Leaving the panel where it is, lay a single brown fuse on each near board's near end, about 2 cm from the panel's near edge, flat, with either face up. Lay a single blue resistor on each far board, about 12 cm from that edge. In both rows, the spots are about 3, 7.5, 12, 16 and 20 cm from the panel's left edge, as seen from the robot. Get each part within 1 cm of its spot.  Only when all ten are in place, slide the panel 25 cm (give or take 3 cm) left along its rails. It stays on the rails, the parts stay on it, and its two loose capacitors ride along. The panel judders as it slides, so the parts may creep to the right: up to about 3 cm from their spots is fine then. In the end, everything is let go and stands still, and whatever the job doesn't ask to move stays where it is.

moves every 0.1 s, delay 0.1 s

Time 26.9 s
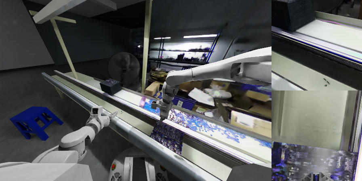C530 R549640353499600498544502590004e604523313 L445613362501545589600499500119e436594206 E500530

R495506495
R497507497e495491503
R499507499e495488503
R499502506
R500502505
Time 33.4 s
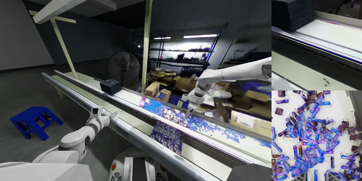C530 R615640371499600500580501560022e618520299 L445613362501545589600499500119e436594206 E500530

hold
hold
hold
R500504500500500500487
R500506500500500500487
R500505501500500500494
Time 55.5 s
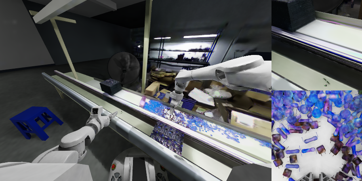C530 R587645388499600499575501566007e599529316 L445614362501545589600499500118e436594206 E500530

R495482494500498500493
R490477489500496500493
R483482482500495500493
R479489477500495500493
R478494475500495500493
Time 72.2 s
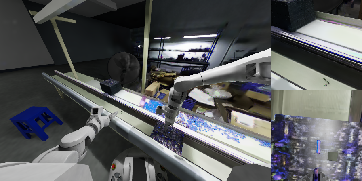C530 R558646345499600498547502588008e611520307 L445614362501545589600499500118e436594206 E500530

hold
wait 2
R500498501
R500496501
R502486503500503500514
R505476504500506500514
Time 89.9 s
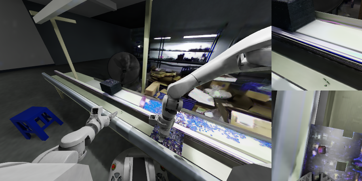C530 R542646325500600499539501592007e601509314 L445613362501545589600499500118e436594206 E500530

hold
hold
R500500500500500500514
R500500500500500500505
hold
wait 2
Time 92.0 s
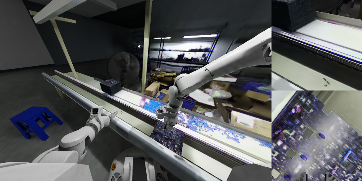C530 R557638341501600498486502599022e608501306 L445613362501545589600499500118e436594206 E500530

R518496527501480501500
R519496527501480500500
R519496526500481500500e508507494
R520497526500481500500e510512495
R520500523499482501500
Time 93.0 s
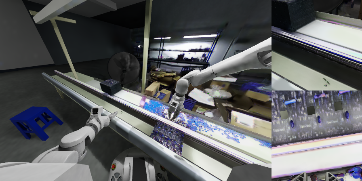C530 R577637367502600501424501565022e612506304 L445613362501545589600499500118e436594206 E500530

R513503511499489500500
R510503510499491500500
R510501513500489500500
R511501512500490500500
R507501509500492500500
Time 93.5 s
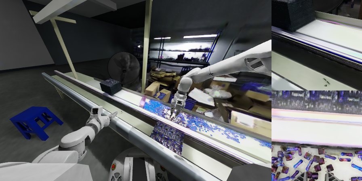C530 R585637374502600500412502547022e610512307 L445613362501545589600499500118e436594206 E500530

R505503507500494500500
R503505505499496500500
R502505504499497500500
R502505504500497500500
R502504504
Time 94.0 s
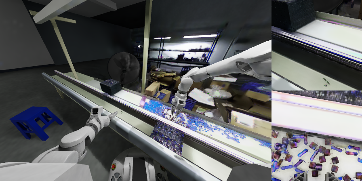C530 R588639377502600499408502539022e608515310 L445613362501545589600499500118e436594206 E500530

R501503504500498501500
R501503504500497501500
R501503503
R499502501
R499500501
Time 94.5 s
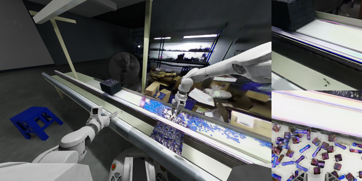C530 R589641378502600499407502536022e607517311 L445613362501545589600499500118e436594206 E500530

R499499501
R499499502
R499499502
R499500501
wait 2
R499502500500505500492
R500503500500510500492
R502504500500513499495
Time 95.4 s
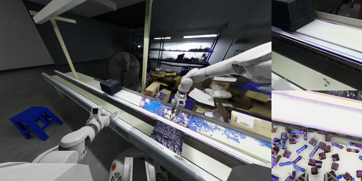C530 R588641379501600500408501539017e607518311 L445613362501545589600499500118e436594206 E500530

R503504500500514499500
R502504501501509500500
R503504501501503500500
R502502501
R503501501
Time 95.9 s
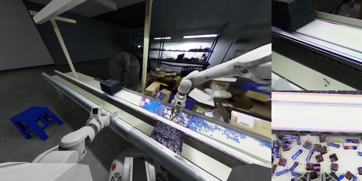C530 R588643378501600500414501552014e609518310 L445613362501545589600499500118e436594206 E500530

R503501501
R503501501
R502502500
R502503500
R502505500
R502504500
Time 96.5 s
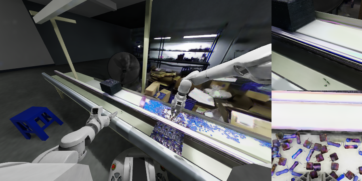C530 R588644378501600500414501552014e608518310 L445613362501545589600499500118e436594206 E500530

R502503501
R501502501500500499486
R501502500500500499486
R501502500500501500493
R501501500500501500493
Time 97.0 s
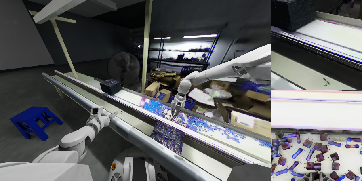C530 R588644379502600500414502552007e608518310 L445613362501545589600499500118e436594206 E500530

R500501500500500500493
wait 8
R501497499
R501492499
R496484493500508500495
R492478487500516500500
R486481481501519500500
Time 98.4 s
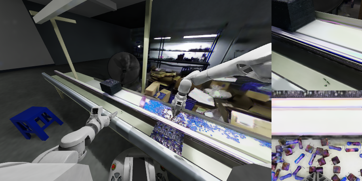C530 R588641376502600499418502558000e610516308 L445613362501545589600499500118e436594206 E500530

R483488476501520500500
R500500500500500500500
R500500500500500500500
R496502492499504500500
R496499493499503500500
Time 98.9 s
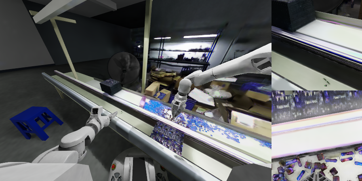C530 R584639370502600499428502569000e613511304 L445614362501545589600499500118e436594206 E500530

R500497501
R500498501
R499498501
R499498501
R499498501
hold
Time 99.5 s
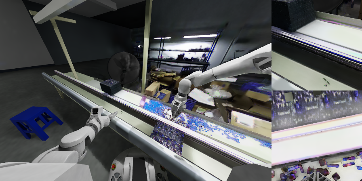C530 R584639369502600498429503571000e614511304 L445614362501545589600499500118e436594206 E500530

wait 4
R504500506501499500524
R508500513501497500524
R508502514500495500518
R507505510499495500500
R506506507499496500500
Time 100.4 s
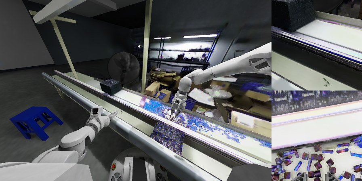C530 R586638375502600500427502568022e612512305 L445614362501545589600499500118e436594206 E500530

R505506505500497500500
R504505503500497500500
R503504502
R503504503
R503505503500498500500
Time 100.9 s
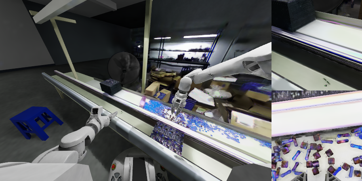C530 R588638378502600500424501565023e611514307 L445614362501545589600499500118e436594206 E500530

R503505502
R502504501499498500500
R501504500
R501504498
R501504497
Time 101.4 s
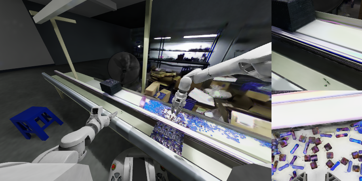C530 R589639380501600500423501564023e610516308 L445614362501545589600499500118e436594206 E500530

R500503497
R500503497
R500503497
R500503497
R500502498
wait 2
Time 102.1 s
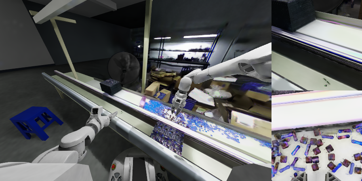C530 R589639379502600499423502563023e610516308 L445614362501545589600499500118e436594206 E500530

hold
R499502499500494501491
R499504498500488501491
R498504499500485500494
R497504499500485500500
R497505499500492500500
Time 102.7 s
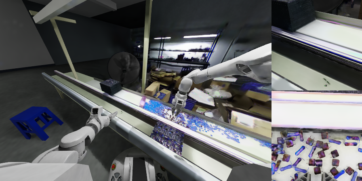C530 R589641378501600500413501549013e609517309 L445614362501545589600499500118e436594206 E500530

R499505500
R500504502
R501503503
R501501503
R500500503
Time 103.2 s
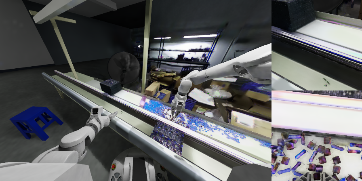C530 R588643377501600499411502545013e608518310 L445614362501545589600499500118e436594206 E500530

R500500503
R500501503
R500501503
R500501502
R500501502
R501501503
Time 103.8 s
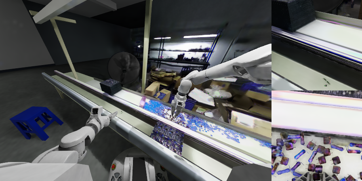C530 R588643378501600499411502545013e608519310 L445614362501545589600499500118e436594206 E500530

R501502502
R500502501
R500502500
hold
R500502501
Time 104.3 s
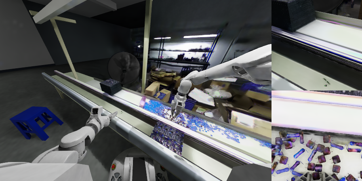C530 R588644378501600500411501545013e608519310 L445614362501545589600499500118e436594206 E500530

R500502501
hold
hold
R500500500500500500486
R500500500500500500486
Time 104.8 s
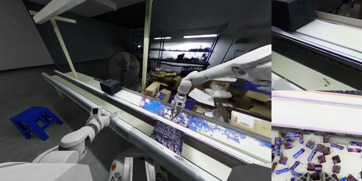C530 R588645378501600500411502545011e608519310 L445614362501545589600499500118e436594206 E500530

R500500500500500500492
R500500500500500500492
R500500500500500500492
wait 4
R500496500
R500491500
R497484495500507500492
R493479488500515501492
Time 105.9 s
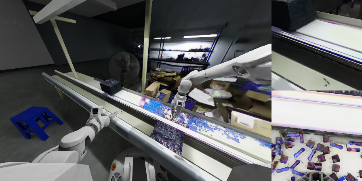C530 R588643377502600499412502547008e609518309 L445614362501545589600499500118e436594206 E500530

R489483482501519500492
R486488477501519500492
R484493474500519500492
R484495474500520500492
R484497473500520500492e513497483
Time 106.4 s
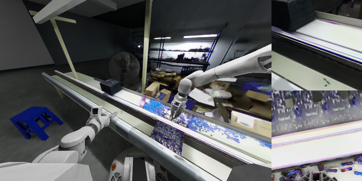C530 R581638366501600499431501572008e615510301 L445614362501545589600499500118e436594206 E500530

R485497472500520500492e513501483
R484498471500520501492
R484498472500520500492
R484499472500520500492
R484499472500520500492
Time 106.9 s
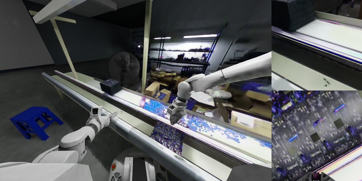C530 R573638352500600499460501592008e620509295 L445614362501545589600499500118e436594206 E500530

R484498472500519500492
R484499472500519500492
R484500470499520500492
R486503467498520499492
R487504466498519499492e501525503
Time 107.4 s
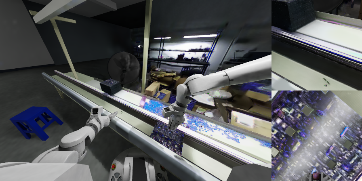C530 R564636340499600500494500600008e621512295 L445614362501545589600499500118e436594206 E500530

R487505464498519499492e501528504
R488508461497519500492
R490509464497518499492
R495508475498511499492
R496510481498509499492e496496505
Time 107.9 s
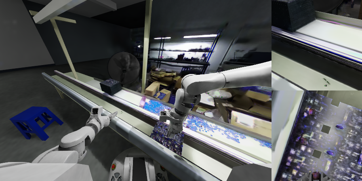C530 R556637326499600500526500597008e620523298 L445614362501545589600499500118e436594206 E500530

R493510484499509500492e496490506
R490506495502508501492
R491505495501507501493
R494504495499504501493
R497506496e497493504
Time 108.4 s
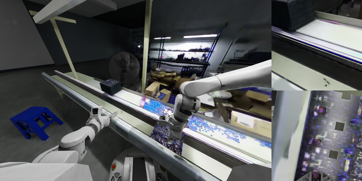C530 R554641319500600500538500593008e619522299 L445614362501545589600499500118e436594206 E500530

R498508497e497492504
R496504504
R497504503
R499506501
R499507499
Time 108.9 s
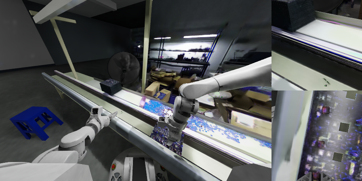C530 R554643319500600499538501592008e617520301 L445614362501545589600499500118e436594206 E500530

R499506498
R499505498e497495503
R499504499e497495503
R497499504
R498499503
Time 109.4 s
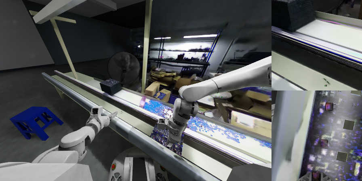C530 R554646318500600498538502592008e617520301 L445614362501545589600499500118e436594206 E500530

R498499502
R498500502
R498500501
hold
hold
hold
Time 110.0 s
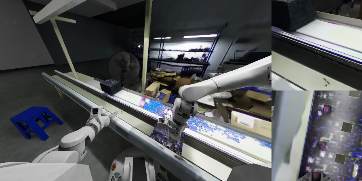C530 R553646318499600498539502592008e617520301 L445614362501545589600499500118e436594206 E500530

R500500500500500500514
R500500500500500500505
hold
hold
hold
hold
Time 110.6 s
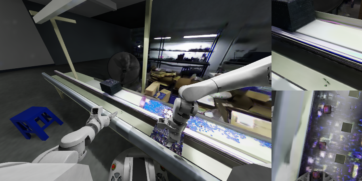C530 R553646318499600498539502592013e617519301 L445614362501545589600499500118e436594206 E500530

hold
R500498500
R500496500
R502486504500495500511
R505476507500489500511
R512479520501484499507
R516487529501481499500e501482495
R518493531500481499500e501481496
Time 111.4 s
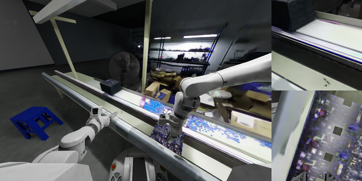C530 R556639324499600498522502598022e618515299 L445614362501545589600499500118e436594206 E500530

R515494535501480500500
R514497536501480500500
R514497536500480500500
R514498536500480500500
R515498535501480500500
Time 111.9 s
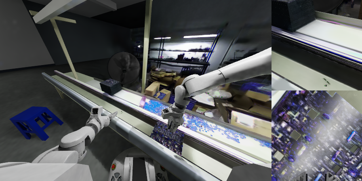C530 R564638340500600498486502599022e618507298 L445614362501545589600499500118e436594206 E500530

R515499534501480500500
R516499534500480500500
R516500533500480500500e498509505
R517502530499480500500e498513507
R516504528499480500500
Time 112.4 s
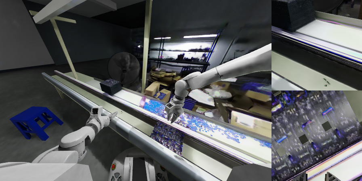C530 R571636359501600500452500588022e616506300 L445614362501545589600499500118e436594206 E500530

R516504528499481499500
R510504516499488499500
R509504512499490500500
R509504514499489500500
R509504515499490499500
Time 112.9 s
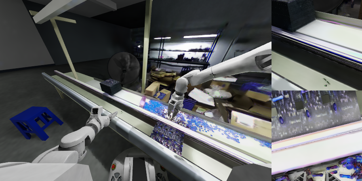C530 R577636371500600500431500572022e613510304 L445614362501545589600499500118e436594206 E500530

R508505511499491499500
R505504504499495499500
R504506502499497500500
R503507504500496500500
R504508504500496500500
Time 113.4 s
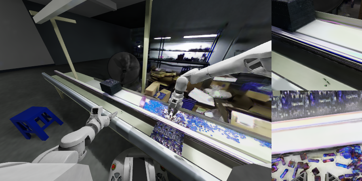C530 R579637375501600500423501564022e611513307 L445614362501545589600499500118e436594206 E500530

R502507503
R503507503500498499500
R503507503500497499500
R502506502499497500500
R502506501
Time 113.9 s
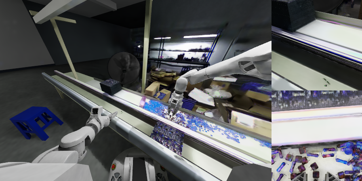C530 R580639378501600500421501561022e609515309 L445614362501545589600499500118e436594206 E500530

R502505500
R501504499
R500503499
R500502499
R500502499
R500502499
R501502499
hold
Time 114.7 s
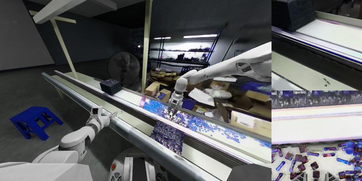C530 R581640378501600499420501560022e609516309 L445614362501545589600499500118e436594206 E500530

hold
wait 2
R500504500501499500490
R499506500501499500490
R500505499500500499494
R502505500
